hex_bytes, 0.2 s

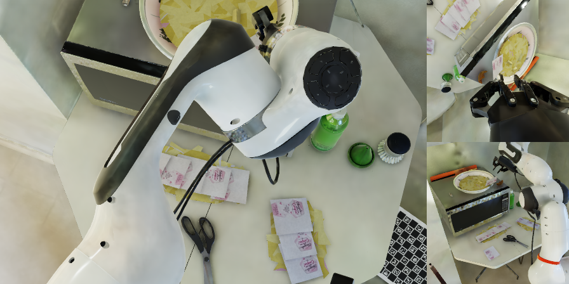R 82 742 450, -12 79 60, -47 -58 67, 37. Camera 1218, -2 94 34, 100 2 0

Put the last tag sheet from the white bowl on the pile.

80971E8A1800800800979
